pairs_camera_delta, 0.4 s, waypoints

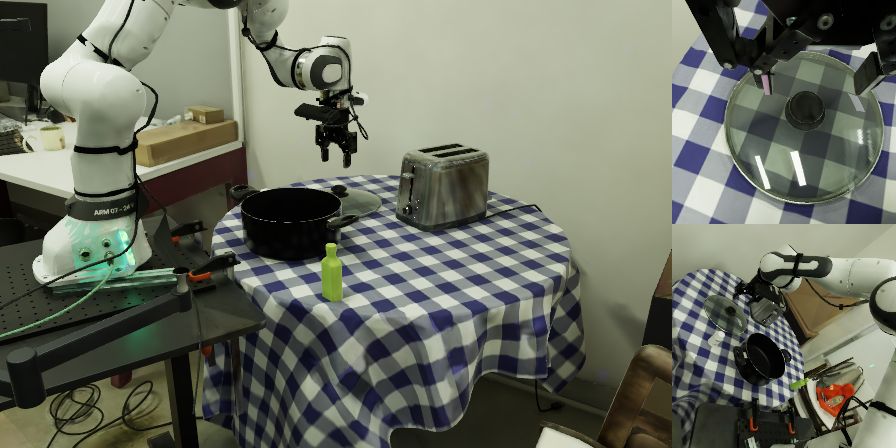R 0 -169 1699, -1 92 39, 72 28 -64, 79. Camera 609, 0 -93 -38

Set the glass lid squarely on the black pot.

position x=+5 y=+4 z=+5 rotation rx=-0.9 ry=-0.1 rz=-0.4 grip=-1
